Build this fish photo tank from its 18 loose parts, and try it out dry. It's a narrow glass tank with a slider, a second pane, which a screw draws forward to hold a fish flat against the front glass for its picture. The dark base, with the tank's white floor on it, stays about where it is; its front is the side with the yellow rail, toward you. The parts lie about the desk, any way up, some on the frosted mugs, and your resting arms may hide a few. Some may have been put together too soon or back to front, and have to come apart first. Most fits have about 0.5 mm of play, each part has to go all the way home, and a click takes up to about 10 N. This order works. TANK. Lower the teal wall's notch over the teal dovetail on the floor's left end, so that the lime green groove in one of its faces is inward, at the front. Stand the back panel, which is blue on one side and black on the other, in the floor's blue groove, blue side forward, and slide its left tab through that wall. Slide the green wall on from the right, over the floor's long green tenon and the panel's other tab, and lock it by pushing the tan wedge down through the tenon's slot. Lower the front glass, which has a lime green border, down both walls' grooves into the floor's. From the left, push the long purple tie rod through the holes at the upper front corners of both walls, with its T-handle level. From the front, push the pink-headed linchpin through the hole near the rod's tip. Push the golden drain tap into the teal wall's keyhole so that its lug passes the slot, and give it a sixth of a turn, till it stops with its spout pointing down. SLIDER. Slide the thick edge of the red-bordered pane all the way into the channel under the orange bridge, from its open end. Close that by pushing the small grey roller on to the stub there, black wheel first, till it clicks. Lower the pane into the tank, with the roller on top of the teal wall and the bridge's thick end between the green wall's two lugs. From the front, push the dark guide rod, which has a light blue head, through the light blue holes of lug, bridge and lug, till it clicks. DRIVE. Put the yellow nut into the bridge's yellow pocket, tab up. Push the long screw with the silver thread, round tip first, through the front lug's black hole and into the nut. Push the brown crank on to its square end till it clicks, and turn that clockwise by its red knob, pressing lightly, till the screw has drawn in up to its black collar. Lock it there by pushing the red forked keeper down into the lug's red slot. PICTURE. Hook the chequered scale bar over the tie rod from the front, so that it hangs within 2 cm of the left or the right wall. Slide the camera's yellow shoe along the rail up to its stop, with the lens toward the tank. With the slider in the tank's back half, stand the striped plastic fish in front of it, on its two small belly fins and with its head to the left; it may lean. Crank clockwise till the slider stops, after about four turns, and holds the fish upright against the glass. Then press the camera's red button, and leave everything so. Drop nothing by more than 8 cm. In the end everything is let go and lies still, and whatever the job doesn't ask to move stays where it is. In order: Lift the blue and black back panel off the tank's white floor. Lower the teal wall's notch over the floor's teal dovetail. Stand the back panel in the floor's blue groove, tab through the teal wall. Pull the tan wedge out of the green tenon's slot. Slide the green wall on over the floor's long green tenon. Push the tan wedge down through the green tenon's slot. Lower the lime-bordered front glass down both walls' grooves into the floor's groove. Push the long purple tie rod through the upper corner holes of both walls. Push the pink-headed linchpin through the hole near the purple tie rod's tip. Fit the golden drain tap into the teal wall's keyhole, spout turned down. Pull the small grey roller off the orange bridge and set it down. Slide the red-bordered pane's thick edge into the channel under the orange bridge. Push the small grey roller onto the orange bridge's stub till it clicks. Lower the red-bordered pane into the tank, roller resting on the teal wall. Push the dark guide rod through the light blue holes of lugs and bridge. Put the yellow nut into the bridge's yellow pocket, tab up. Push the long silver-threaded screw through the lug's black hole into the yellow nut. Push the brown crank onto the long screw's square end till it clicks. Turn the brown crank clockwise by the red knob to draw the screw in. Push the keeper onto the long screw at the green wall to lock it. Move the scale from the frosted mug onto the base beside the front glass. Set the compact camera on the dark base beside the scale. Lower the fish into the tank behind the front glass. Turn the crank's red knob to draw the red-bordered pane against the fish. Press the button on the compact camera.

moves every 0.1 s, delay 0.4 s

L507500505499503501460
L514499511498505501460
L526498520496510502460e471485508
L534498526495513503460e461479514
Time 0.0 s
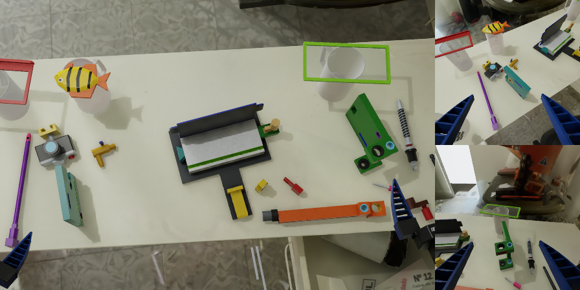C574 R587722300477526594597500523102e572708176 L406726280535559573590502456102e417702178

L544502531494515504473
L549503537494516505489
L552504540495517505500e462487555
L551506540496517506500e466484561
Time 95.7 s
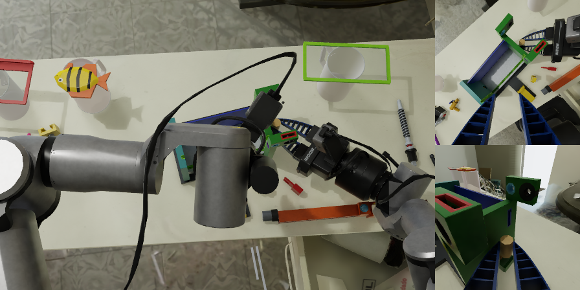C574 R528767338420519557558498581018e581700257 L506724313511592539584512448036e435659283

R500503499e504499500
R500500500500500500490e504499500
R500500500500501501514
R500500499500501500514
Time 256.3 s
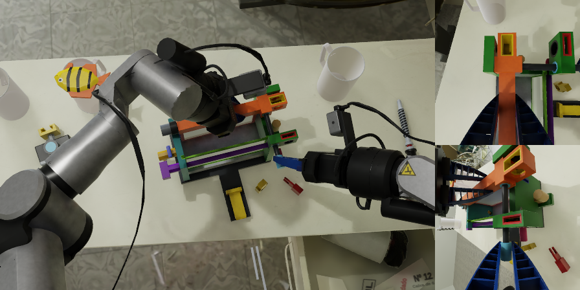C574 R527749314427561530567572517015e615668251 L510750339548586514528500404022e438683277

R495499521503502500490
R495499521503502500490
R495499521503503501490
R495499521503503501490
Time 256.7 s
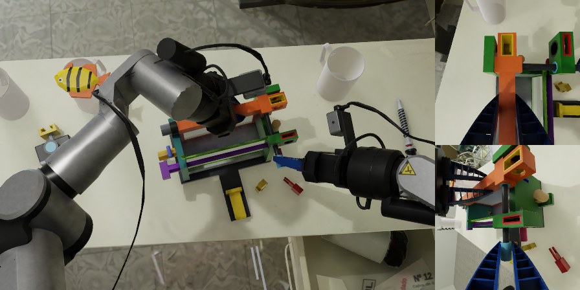C574 R527749314427561530567572517015e615668251 L510750339548586514528500404022e438683277

R495499521503502500490
R500500500500500500490
hold
R502500497
R501500497
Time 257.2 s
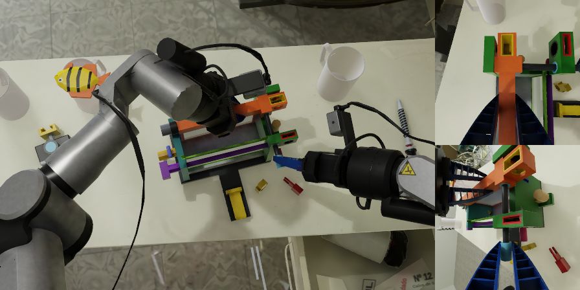C574 R527749314427561530567572517015e615668251 L510750339548586514528500404022e438683277

R501500498
hold
hold
R500500499500500500514
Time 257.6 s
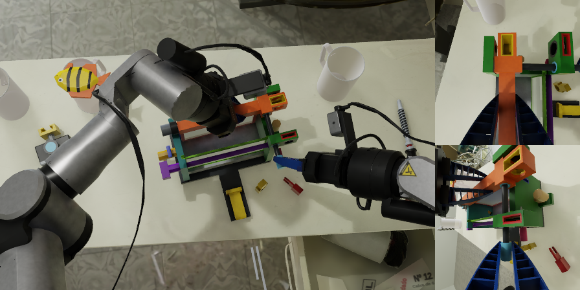C574 R527749314427561530567572517015e616668251 L510750339549586514528500404022e438683277

R500500499500500500508
hold
R500501497
R500501498
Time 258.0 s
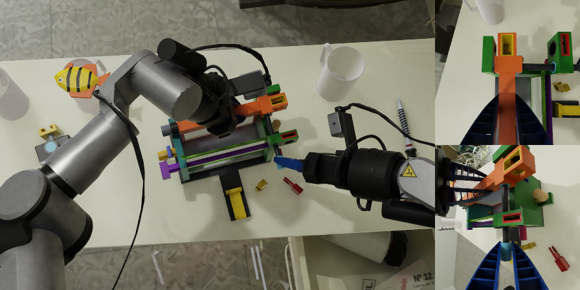C574 R527749314427561531567572517017e616668250 L510750338549586514528500404022e438684277

R501501498
R500501499502502500500
R500501500505505501500
R500501497509509503500
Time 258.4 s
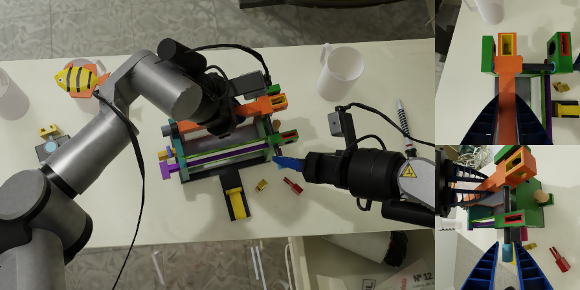C574 R527748314427560531567572517023e616668250 L510750338549586514528500404022e438684277

R501501497512513503500
R500501495515517505500
R499501494518519506500
R498503493516519507500
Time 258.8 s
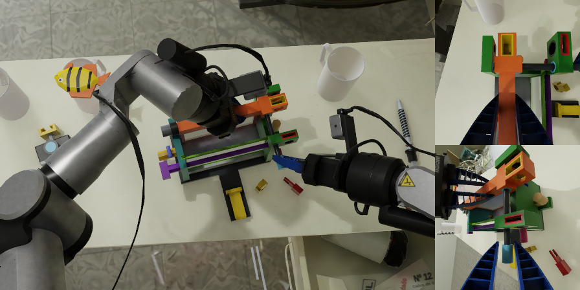C574 R527748314428559536567572517023e617668249 L510750338549586514528500404022e438684277

R499502494514518506500
R500502495511515505500
R499502496509512504500
R500502499506508503500
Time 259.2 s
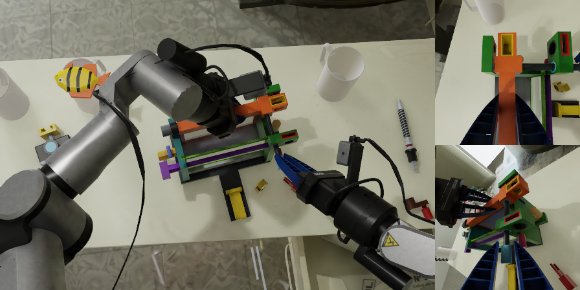C574 R528747315437543565568570520023e619677238 L510750338549586514528500404022e438684277

R500502499504505502500
R501501500502503501500
hold
R500500500500500500476
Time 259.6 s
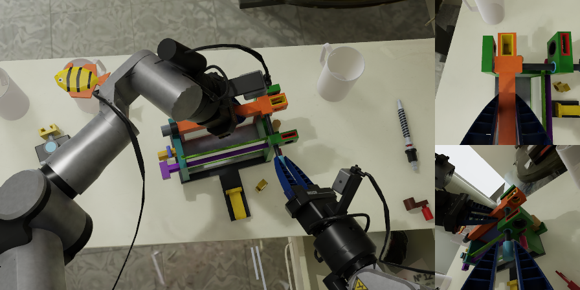C574 R528747314452523585568571518023e613693228 L510750338549586514528500404022e438684277

R500500501500500500476
R499499500500500500485
R500499500500500500485
R500499500500500500485
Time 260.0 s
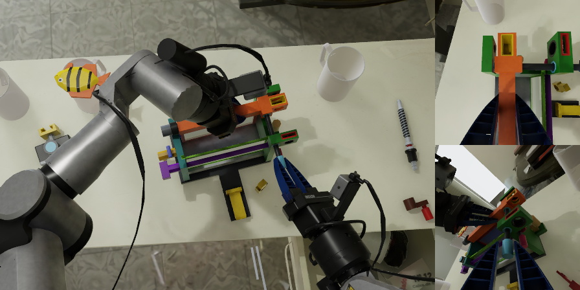C574 R528748314455521587568571518019e611696226 L510750338549586514528500404022e438684277

hold
hold
hold
hold
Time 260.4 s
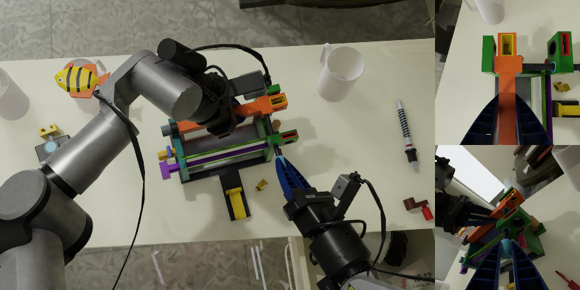C574 R528748314455521587568571518015e611696226 L510750338549586514528500404022e438684277

L500500500500500500524
L500500500500500500524
L500501500500501500517
hold
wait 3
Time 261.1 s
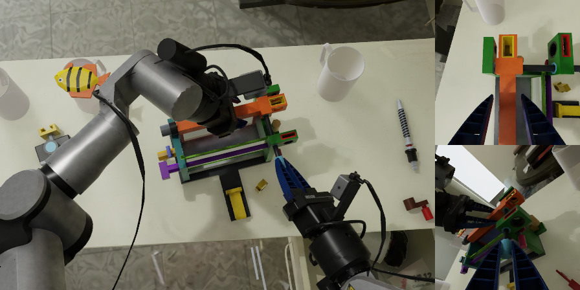C574 R528748313455521587568571518015e611696226 L510750339549586514527500404043e438683277

L497495498
L494489498
L490487500
L489491501
L490490500
L488488500
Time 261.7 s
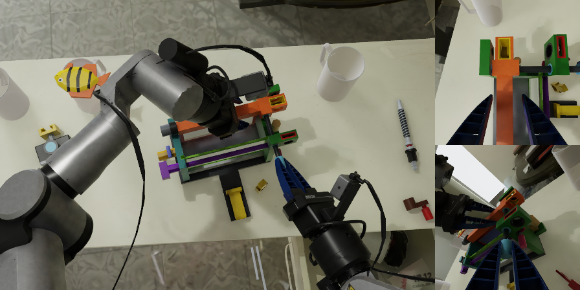C574 R528748313455521587568571518015e611696226 L511749337549586513526500404045e437683277

L487487501
L490491501
L493495502
L494499501
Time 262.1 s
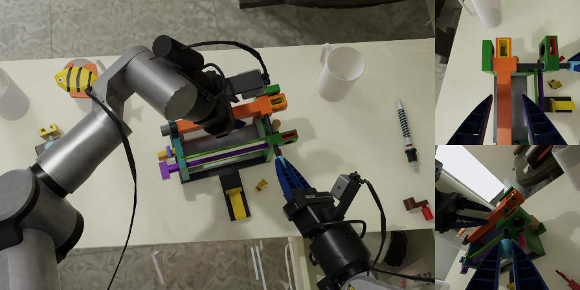C574 R528748313455521587568571518015e611696226 L509745337549586513526499403045e434682277

L495499502
L495500502
L494500502
L494500502
